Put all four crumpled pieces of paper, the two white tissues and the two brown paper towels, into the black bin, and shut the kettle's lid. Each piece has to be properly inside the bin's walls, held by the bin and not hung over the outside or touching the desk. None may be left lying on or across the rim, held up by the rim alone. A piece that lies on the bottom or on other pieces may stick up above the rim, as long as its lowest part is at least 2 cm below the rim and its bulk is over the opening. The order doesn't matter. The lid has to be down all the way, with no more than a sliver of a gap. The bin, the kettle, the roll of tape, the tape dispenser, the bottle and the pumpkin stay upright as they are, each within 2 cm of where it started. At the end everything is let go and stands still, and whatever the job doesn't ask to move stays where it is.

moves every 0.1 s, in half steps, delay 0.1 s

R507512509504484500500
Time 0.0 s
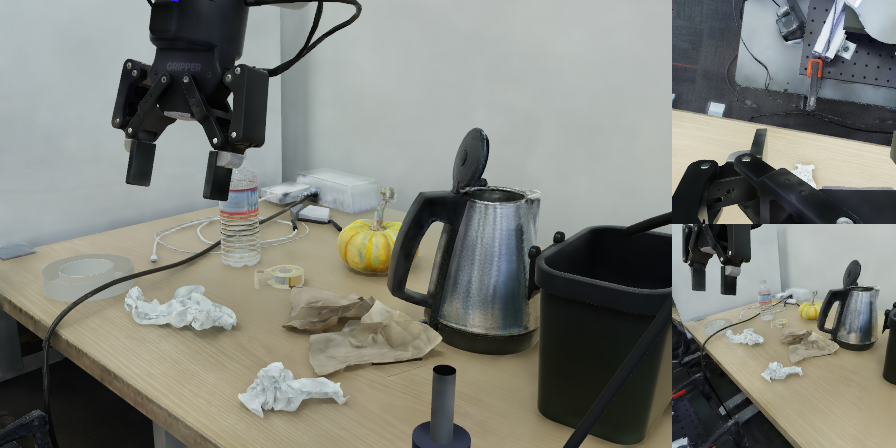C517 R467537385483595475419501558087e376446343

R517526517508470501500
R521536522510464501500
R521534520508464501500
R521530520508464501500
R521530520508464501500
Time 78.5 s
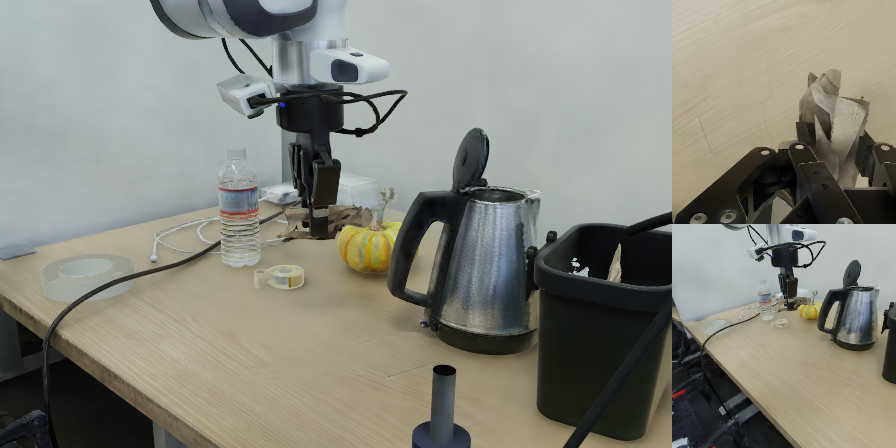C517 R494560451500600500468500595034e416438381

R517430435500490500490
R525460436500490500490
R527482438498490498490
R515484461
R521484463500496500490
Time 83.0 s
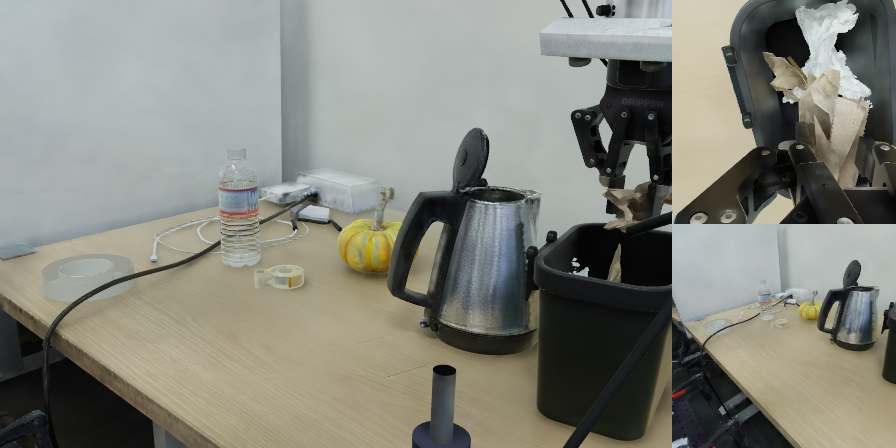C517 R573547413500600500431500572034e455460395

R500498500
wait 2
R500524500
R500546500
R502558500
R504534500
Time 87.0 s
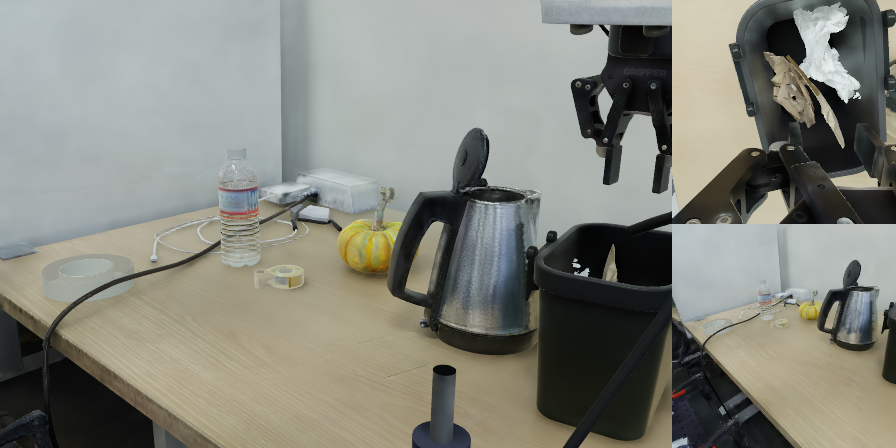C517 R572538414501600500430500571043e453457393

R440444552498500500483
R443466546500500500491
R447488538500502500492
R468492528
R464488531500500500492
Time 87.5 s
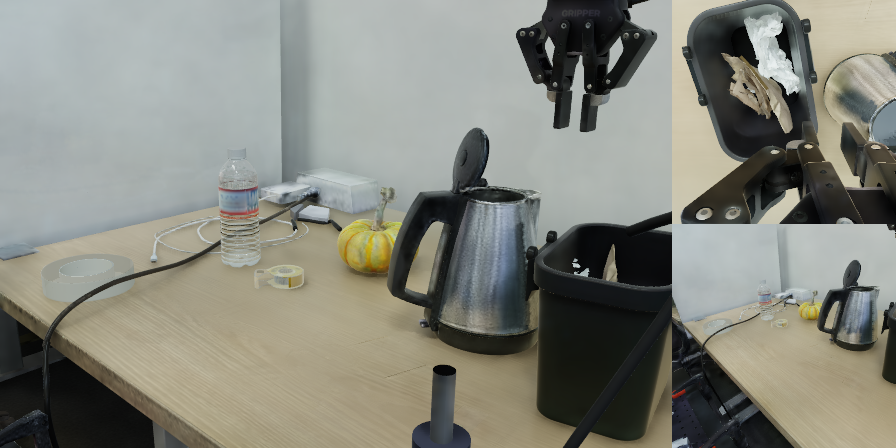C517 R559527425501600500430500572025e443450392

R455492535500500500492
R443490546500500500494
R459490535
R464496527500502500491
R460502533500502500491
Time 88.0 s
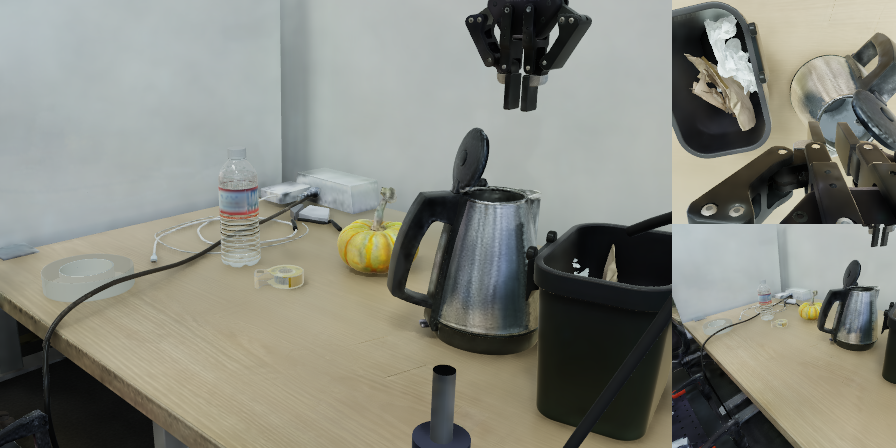C517 R549524434501600500430500571016e435446391

R444498548498500500493
R460494533
R472498520500502500492
R477502518500502500492
R470500526500500500494
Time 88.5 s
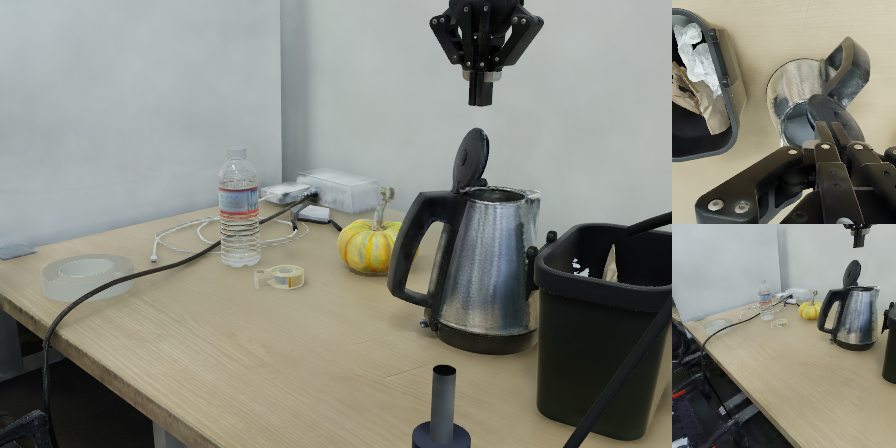C517 R539523442500600500430501572003e431444390

R476498520
R483500513
R487500509
R487500511
R489500509
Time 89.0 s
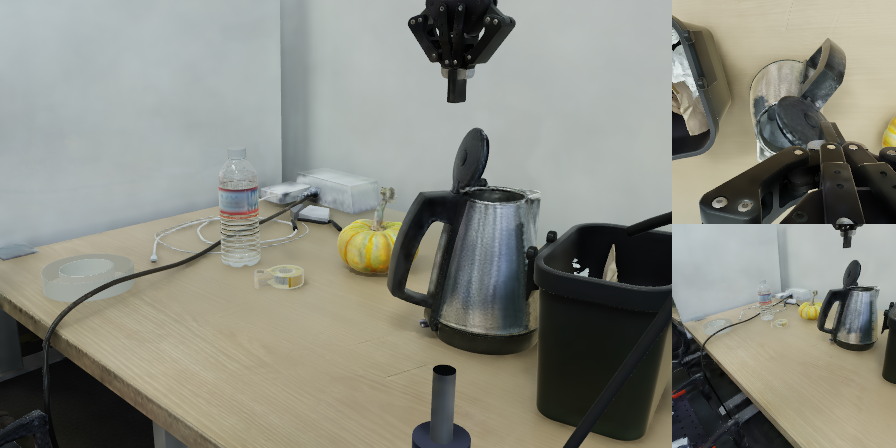C517 R534523447500600500430501571000e428443389

R489500509
R487500511
R491500507
R496500502
hold
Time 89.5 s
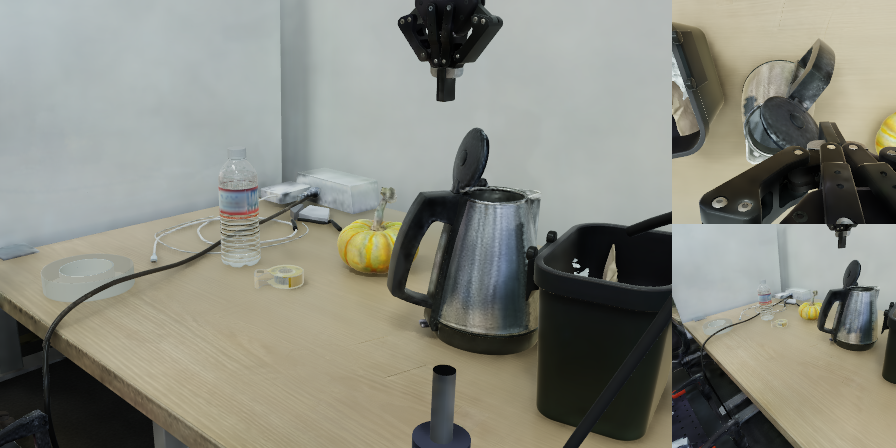C517 R531523449500600500430501571000e427442389

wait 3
R502530498
R504560496
R506576496
R528556502
R544534507
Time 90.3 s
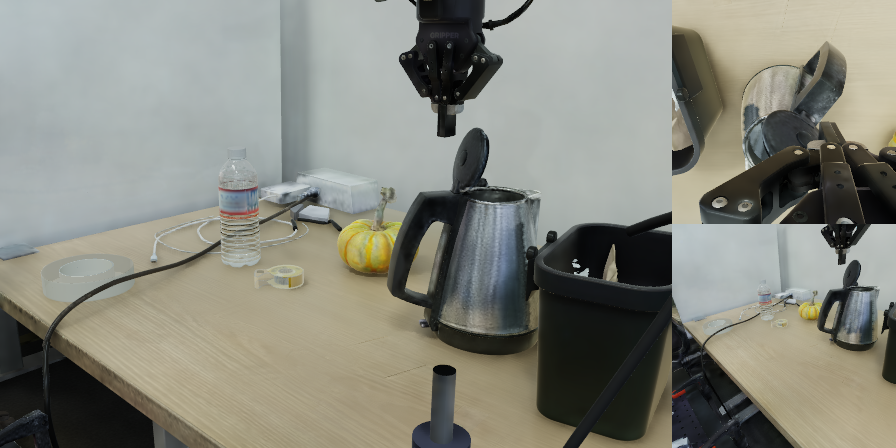C517 R532534448501600499430501572000e429443390

R552526508
R548532507
R539534509
R532532506
R520524505
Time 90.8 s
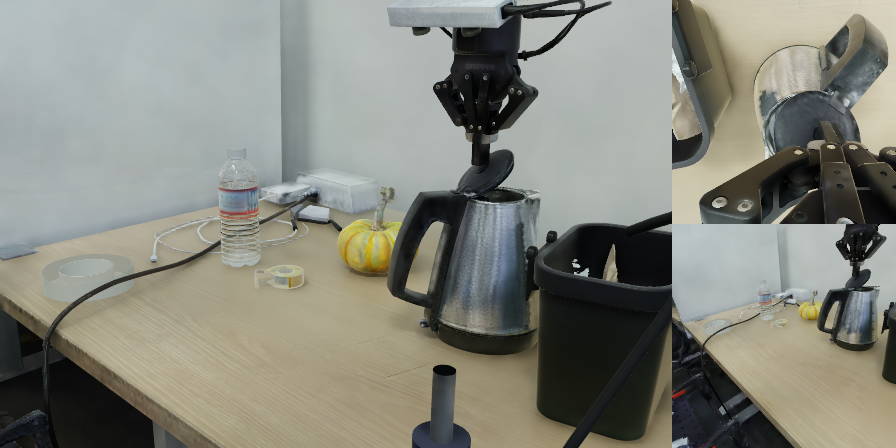C517 R543543449501600499430501572000e437448396

R514520505
R512516503
R514520503
R512516505
R510510505
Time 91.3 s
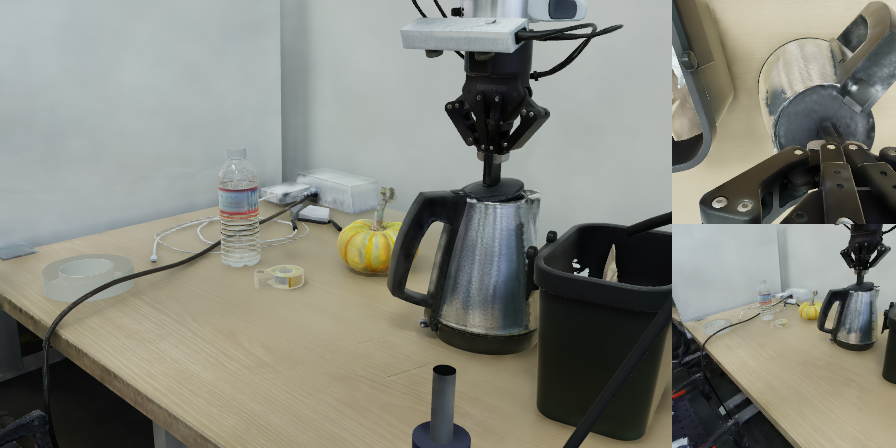C517 R546548449501600499430501572000e440451399

R510510505
R510514503
R510516505
R508510505
R506504504
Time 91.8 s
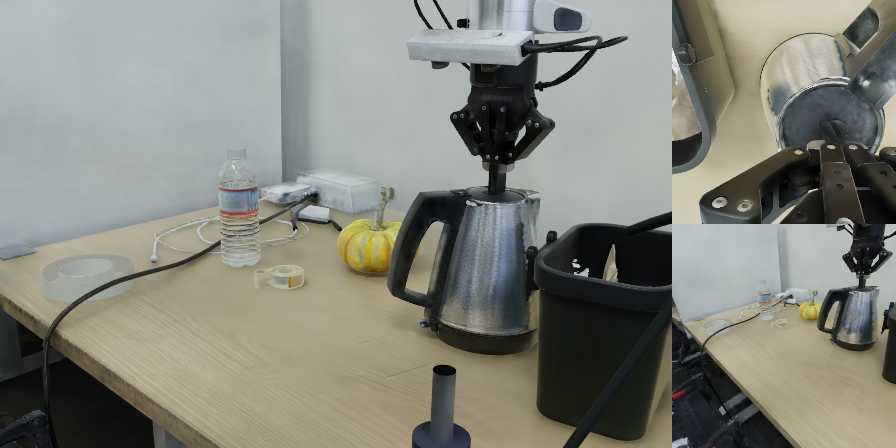C517 R548550449501600499430501572000e442453400

R504504502
R502504502
R502504502
R502504502
hold
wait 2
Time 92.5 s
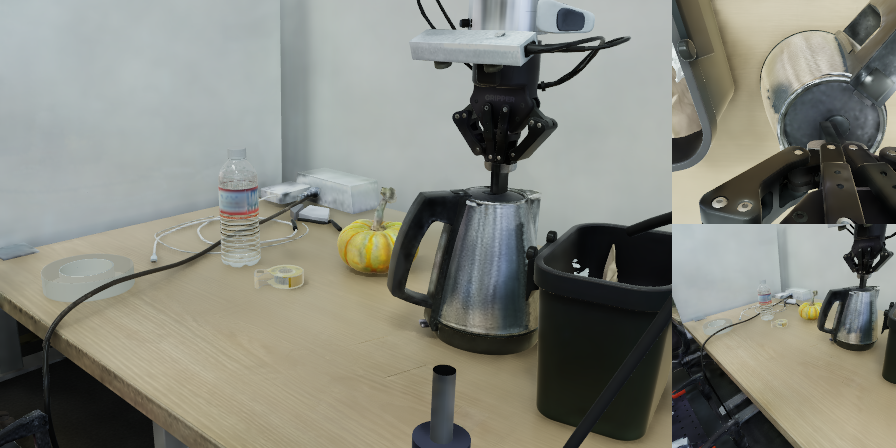C517 R549550450501600499430501572000e442453400

hold
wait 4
R500462502500500500515
R500422502500500500515
R498390500500500500540
R494394494500502500540
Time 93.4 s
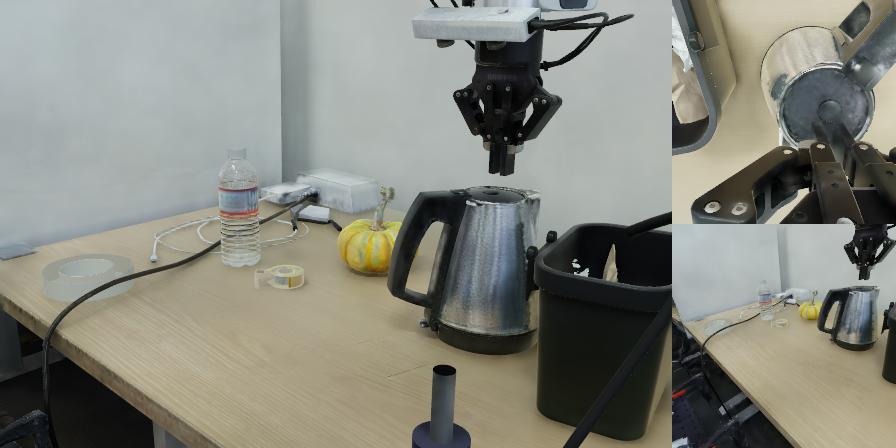C517 R549541450501600500430500571013e442452399

R496412494500502500540
R498414498498500500540
R498442498498500500540
R498476496498500500540
R500506496498500500540
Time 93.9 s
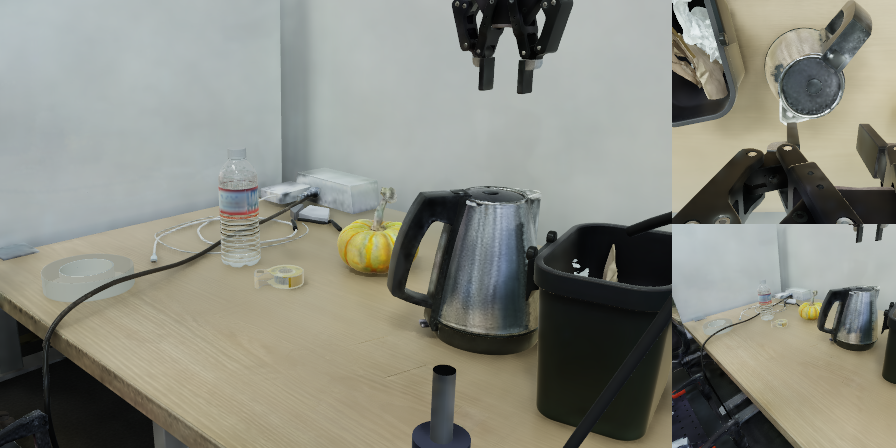C517 R548522450501600500430500572051e439450397

R502502498500500500532
R498492498500500500522
R498492498500500500514
R498496498500500500505
hold
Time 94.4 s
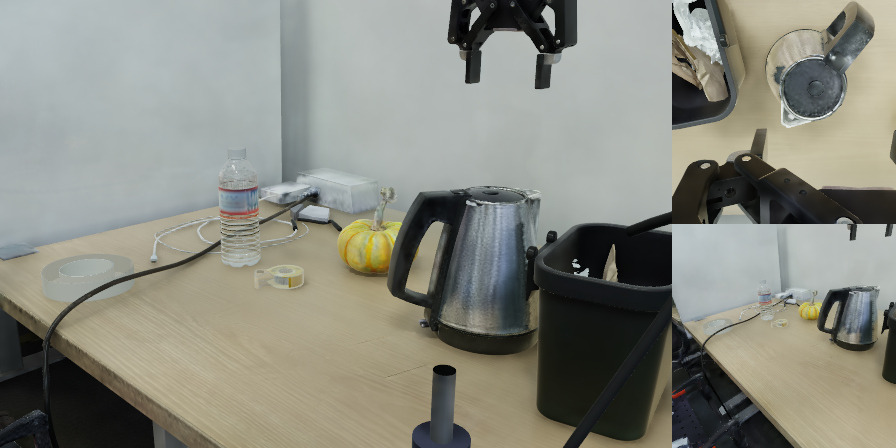C517 R549522450500600500430500572087e440450397

hold
hold
hold
hold
hold
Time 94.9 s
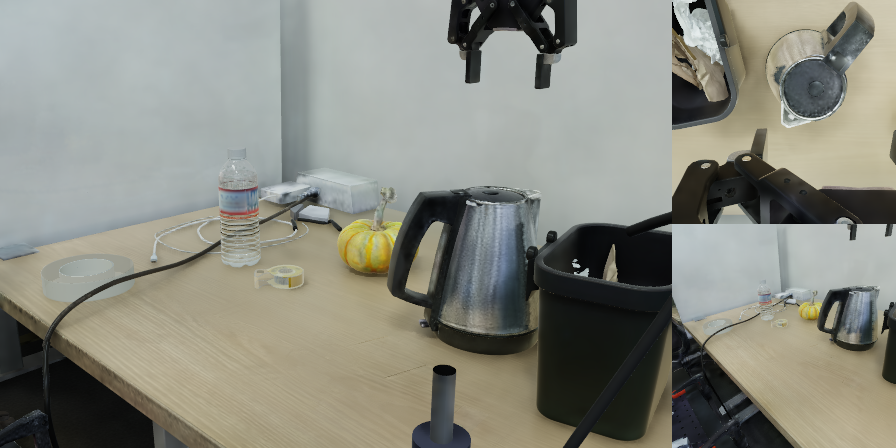C517 R549522450500600500430500572087e440450397

hold
hold
hold
hold
hold
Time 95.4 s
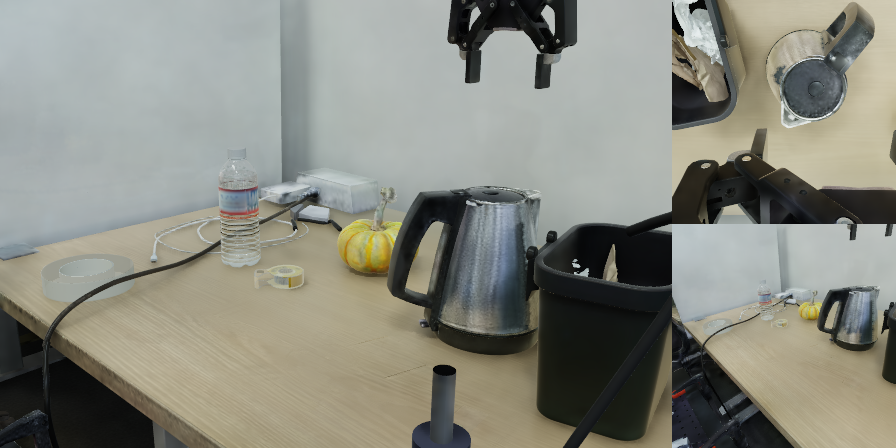C517 R549522450500600500430500572087e440450397

hold
hold
hold
hold
hold
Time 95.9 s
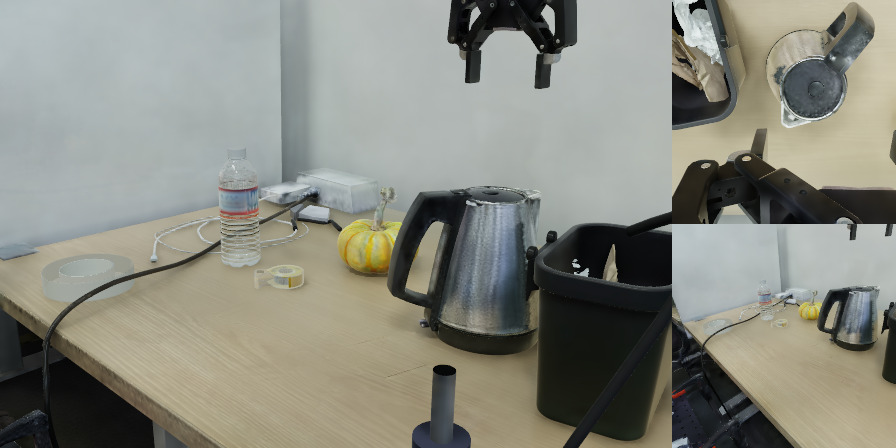C517 R549522450500600500430500572087e440450397

done
